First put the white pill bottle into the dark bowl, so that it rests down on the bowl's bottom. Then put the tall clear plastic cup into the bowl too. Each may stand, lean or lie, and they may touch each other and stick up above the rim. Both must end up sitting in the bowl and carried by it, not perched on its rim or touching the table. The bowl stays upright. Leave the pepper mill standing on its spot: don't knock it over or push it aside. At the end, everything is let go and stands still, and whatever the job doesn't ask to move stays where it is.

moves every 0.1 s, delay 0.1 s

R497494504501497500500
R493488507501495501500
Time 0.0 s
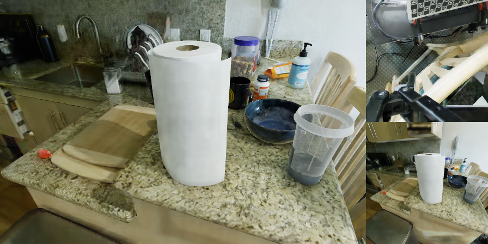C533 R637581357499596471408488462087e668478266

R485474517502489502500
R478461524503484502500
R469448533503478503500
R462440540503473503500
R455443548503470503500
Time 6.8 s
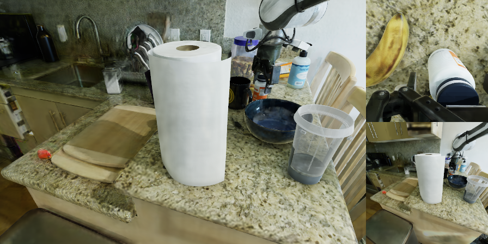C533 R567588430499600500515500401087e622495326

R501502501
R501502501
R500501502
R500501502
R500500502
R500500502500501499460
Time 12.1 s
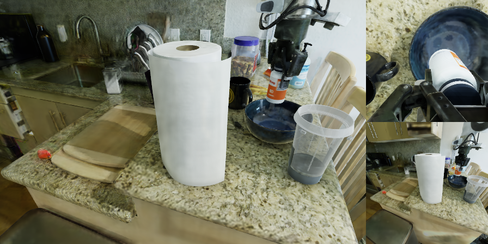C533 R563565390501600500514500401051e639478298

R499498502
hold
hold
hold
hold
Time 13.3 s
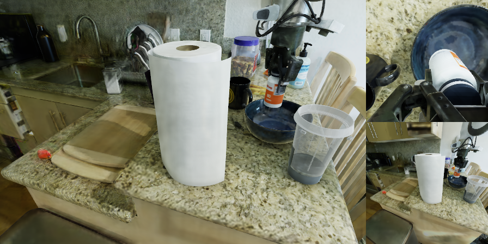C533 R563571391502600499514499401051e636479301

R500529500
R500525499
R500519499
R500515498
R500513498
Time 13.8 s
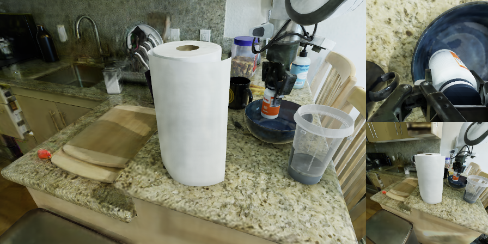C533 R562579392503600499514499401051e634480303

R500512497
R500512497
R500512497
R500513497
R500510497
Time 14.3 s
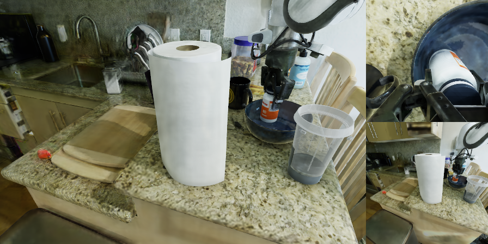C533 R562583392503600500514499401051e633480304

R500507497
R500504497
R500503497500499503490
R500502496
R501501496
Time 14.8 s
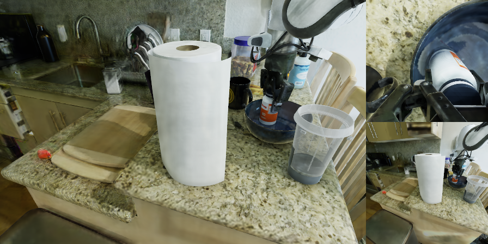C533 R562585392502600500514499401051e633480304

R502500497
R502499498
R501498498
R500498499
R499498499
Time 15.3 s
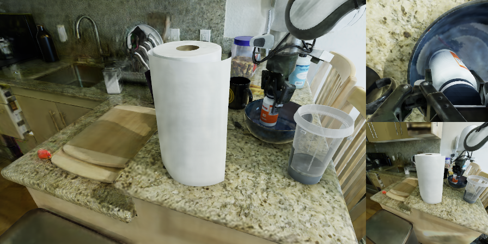C533 R563585392500600500514500401051e634480303

hold
hold
hold
R500500499500500499523
R500500499500500499523
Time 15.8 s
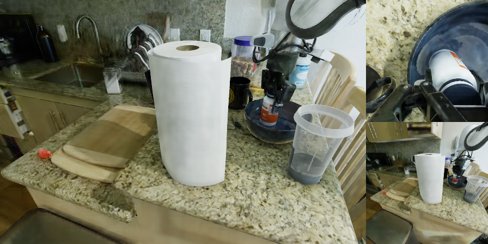C533 R563585392500600500514500401051e634480303

R500500499500500499523
R500500500500500499516
R501500500500500499508
hold
hold
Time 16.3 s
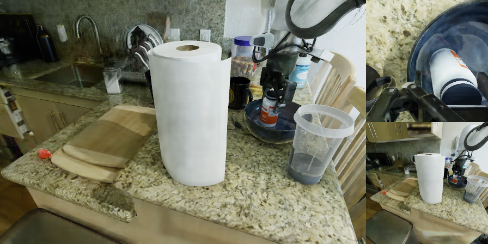C533 R562585392500600500515500401074e634480303

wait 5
R500491500
R500483501
R500462501
R499444501500500500500
R499428501499500500500
R499418500498501500500
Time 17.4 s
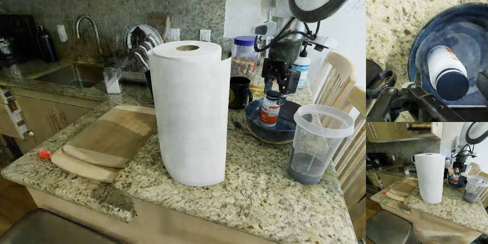C533 R563572391501600498515498401074e637479300

R500424484497501500500
R501433469496501500500
R501458447496501500500
R499477431496501500500
R500493424496501500500
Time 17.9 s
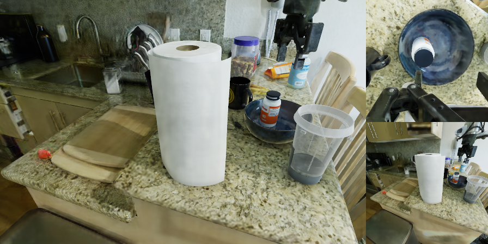C533 R564549381502600495516495401074e642477294

R502501422496501500500
R504505431496501501500
R505505441497502502500
R504504456497502503500
R503504467497502503500
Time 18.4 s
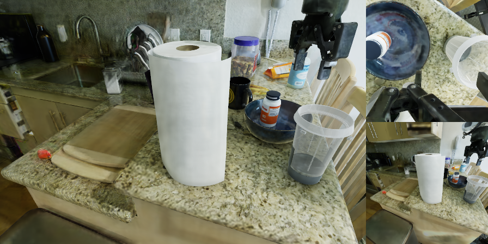C533 R565547357505600492516491402074e652475284

R501503479498502503500
R499503487498502503500
R497503492498502502500
R495503494498501502500
R494502495498501502500
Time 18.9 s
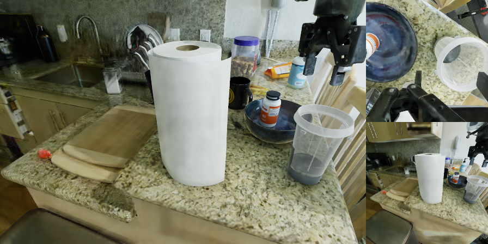C533 R567548351504600491516490402074e656475280

R494502495498501503500
R495501497
R496501499
R497501501
R498501501
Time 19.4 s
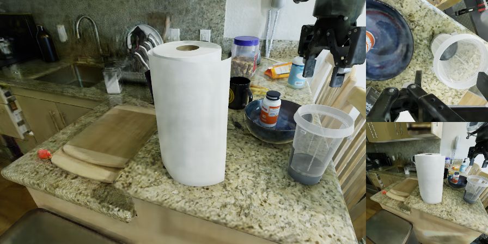C533 R566548350503599489515488402074e656475280

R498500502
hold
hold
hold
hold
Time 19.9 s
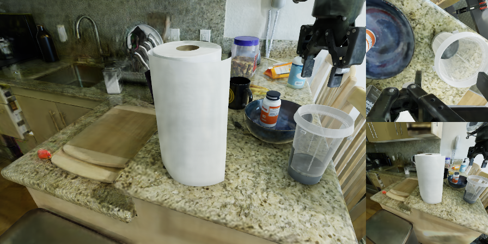C533 R565548350502599489515489402074e656475280

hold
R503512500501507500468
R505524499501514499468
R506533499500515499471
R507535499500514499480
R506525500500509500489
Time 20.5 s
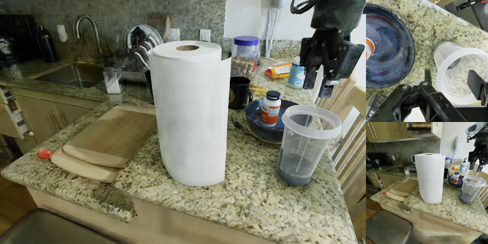C533 R566554350501599490504490401048e657475279

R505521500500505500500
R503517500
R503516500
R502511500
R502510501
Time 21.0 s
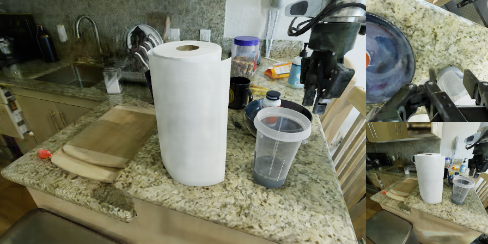C533 R567563350500599489498489401042e657475279

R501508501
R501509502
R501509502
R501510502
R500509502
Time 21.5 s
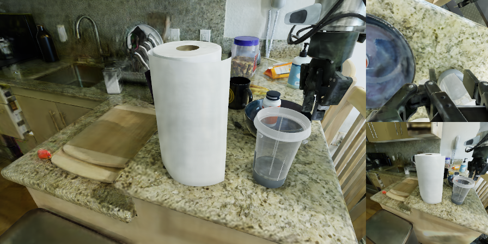C533 R567567349500599490498490401042e657475279

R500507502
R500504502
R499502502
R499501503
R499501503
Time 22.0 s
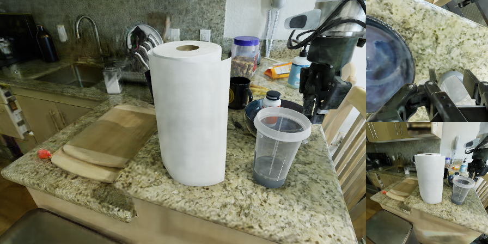C533 R567568349500599490497490401042e657475279

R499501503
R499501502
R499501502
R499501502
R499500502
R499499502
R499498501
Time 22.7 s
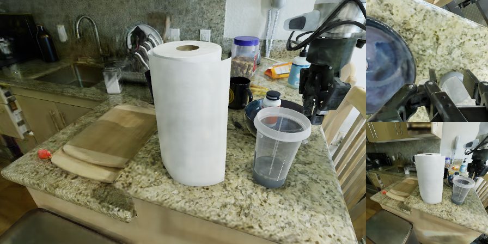C533 R567569350500599490497490401042e656475279

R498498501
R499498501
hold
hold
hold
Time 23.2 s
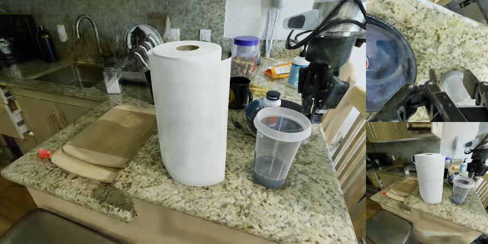C533 R567568350500599490498490401042e656475279

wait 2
R501481499500503500500
R501463499500505500500
R492448497500509500500
R483441495500512500500
R471457492500512499500
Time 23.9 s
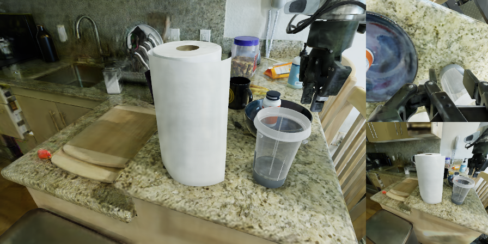C533 R565559351499599490494490401042e656475279

R462476491500511499500
R457493492499510498500
R462510494498508497500
R467520496498507497500
R478526499499505498500
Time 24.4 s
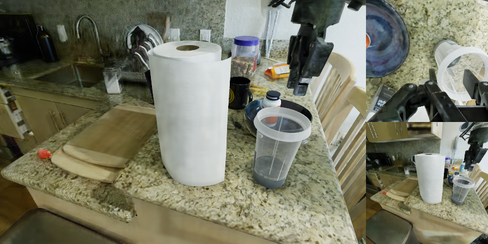C533 R552551348497599490484490402042e651475282

R485528500500504499500
R492520500501503500500
R496518498501503500500
R498518496501503501500
R499518495501503501500
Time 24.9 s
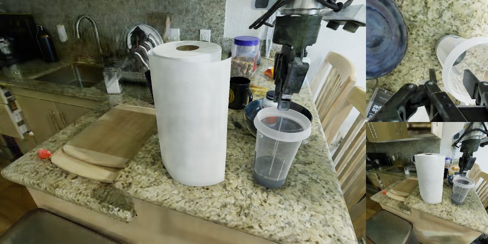C533 R548560349499599488483488402042e645475286

R500515495
R500514495
R500513495
R500513495
R500513495
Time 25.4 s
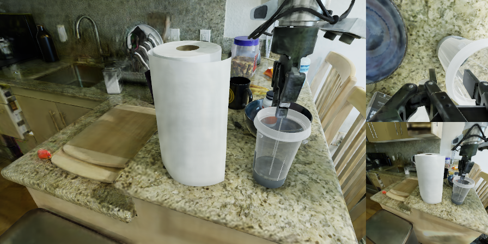C533 R548564349499599488482488402042e645475286

R500514495
R499512495
R499510495
R499507495
R499505495
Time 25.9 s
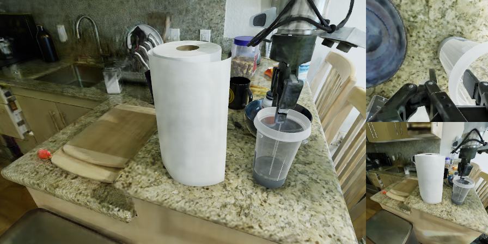C533 R548567349499599488482488402042e644476287

R499503495
R499503495
R500503496
R502501497
R503499499
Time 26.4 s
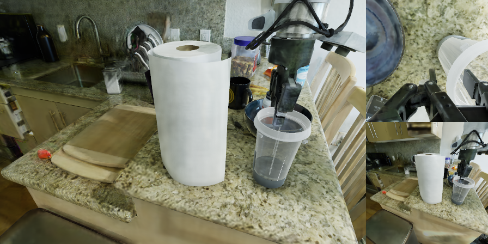C533 R547569347498599489481489402042e644476286

R504498500
R503498501
R502498501
hold
hold
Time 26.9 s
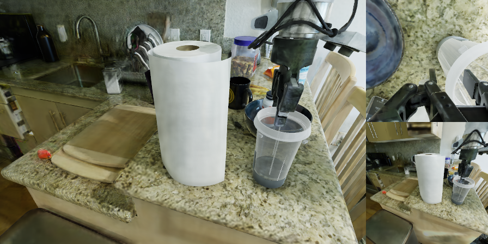C533 R548568347498599489480489403042e645475286

hold
hold
R500501501501500499460
R500501501501500499460
R500501501501500499461
R501501501501499499470
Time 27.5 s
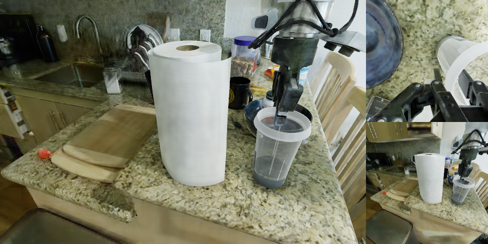C533 R548568347498599489480489403020e646475286

R500501501500499499480
R500501501500500500488
R500501501500500500488
R500501501500500500488
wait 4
R500490501
R500479501
R500455501
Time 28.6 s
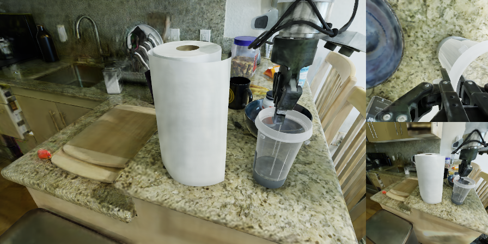C533 R548568347498599490480490403012e646475286

R500431500
R507418509
R514415519
R526441540
R535467557
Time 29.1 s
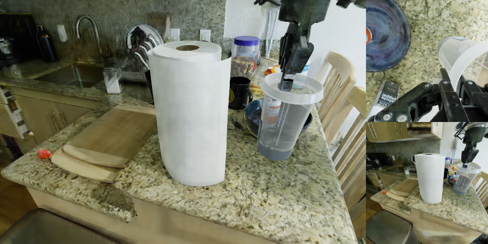C533 R549547351497600491480491402012e647475285

R540490567498498499490
R540502571497498498490
R534504564497497498490
R527502556497497499490
R518498541497497499490
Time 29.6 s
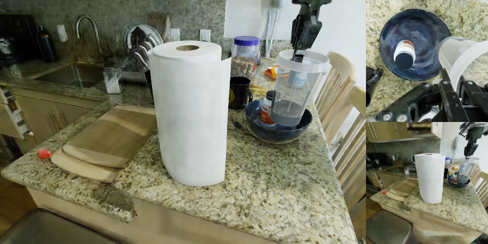C533 R564545376497600492478492403012e646476290

R512495529498497499490
R506492516498497499490
R502490506498497500490
R500489501498497500490
R500490500498498500490
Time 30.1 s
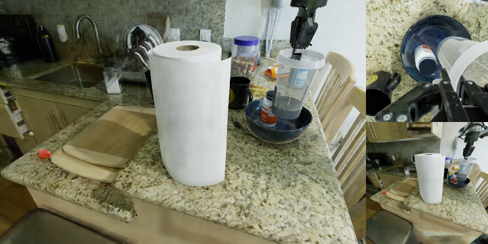C533 R568547385498600492478491403012e643477295

R501490499498498500490
R501491499498498500490
R500492500
R500495501
R499498501
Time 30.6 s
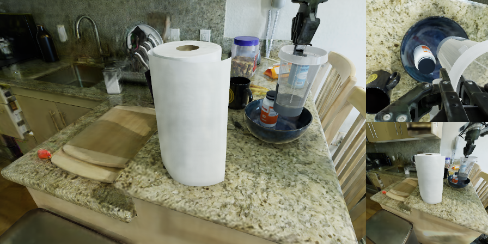C533 R569544385499600491480491402012e642477296

hold
R498501499
R498501498
R498500497
R498500497
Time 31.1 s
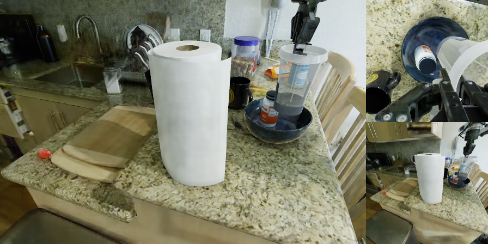C533 R569545386499600490480490402012e642477296

R499500498
hold
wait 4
R500515500
R500528500
R499530501
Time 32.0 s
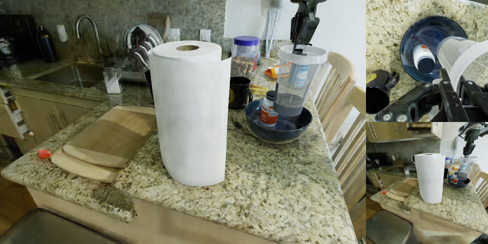C533 R568546385499599489480489403012e642477296

R499534503
R498533504
R498531504
R498527504
R498521503
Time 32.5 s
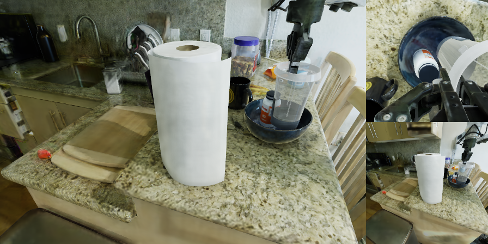C533 R568556385499599489480489403012e641477297

R498517503
R498515503
R498514503
R498514503
R498514504
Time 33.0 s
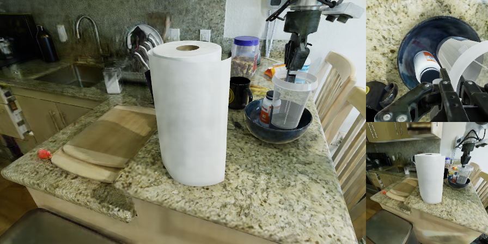C533 R568561386499599489480489403012e641477298

R498515504
R498512503
R498509503
R498506503
R498504503
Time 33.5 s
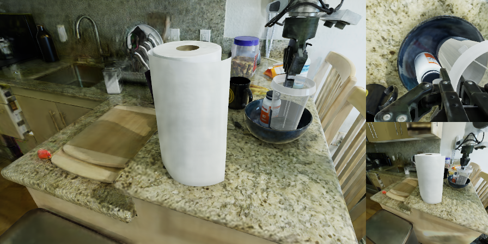C533 R568564386499599489480489403012e640478298

R498504502
R498504502
R499504502
R500503501
hold
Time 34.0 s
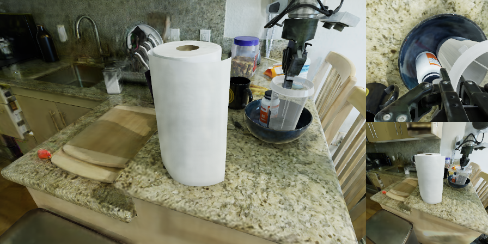C533 R568565387499599490480490403012e640478298

hold
hold
hold
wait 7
R500500499500500500540
R500500499500500500540
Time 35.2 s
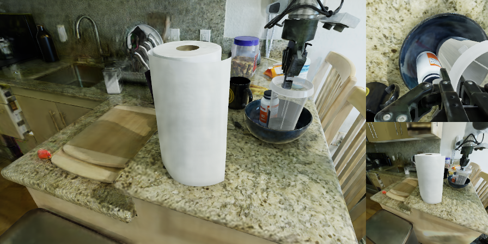C533 R568565387498599490480490402013e640477298

R500500500500500500540
R500501499499500500540
R500502499499500500540
R500502499499500499540
R501502500499500499539
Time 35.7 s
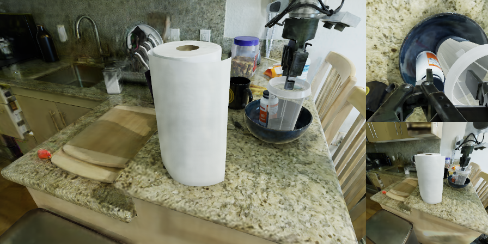C533 R568565387498599490480490402053e641477298

R500502500499500499530
R500501500500500499522
R500501501500500499513
hold
hold
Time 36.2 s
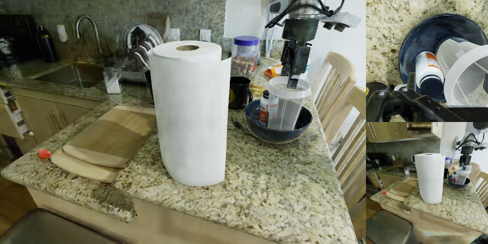C533 R568565386498599490480490403087e641477298

hold
hold
hold
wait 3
R500490501
R500482501
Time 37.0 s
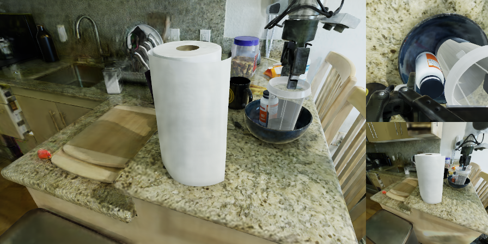C533 R568565386498599490480490403088e640477298

R500465501
R501451501
R501446500
R502447500
R503459500
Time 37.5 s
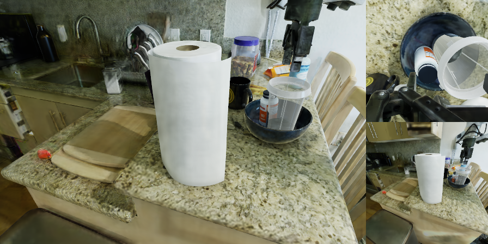C533 R567552387498599489481489402088e641477298

R503470500
R503484501
R503493501
R503498501
R503499501
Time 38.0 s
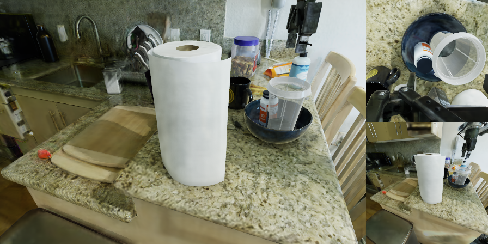C533 R567543386498599490482490402087e641477297

R503499501
R503499501
R502499501
hold
hold
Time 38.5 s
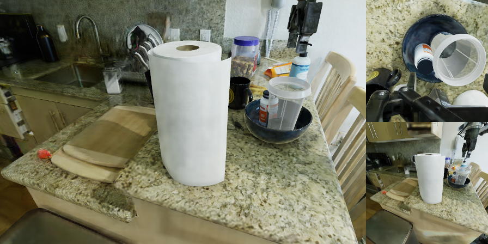C533 R568543387499599490480490402087e641477297

hold
hold
hold
hold
hold
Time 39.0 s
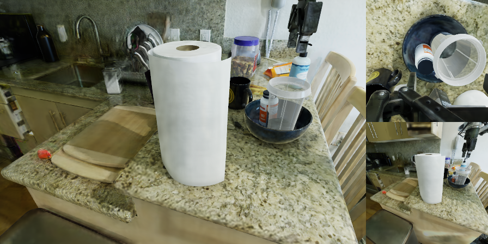C533 R568543387499600490480490403087e641477297

hold
hold
hold
hold
hold
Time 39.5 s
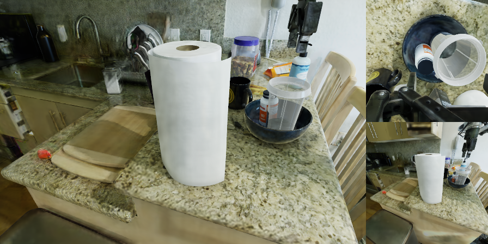C533 R568543387499600490480490403087e641477297

hold
hold
hold
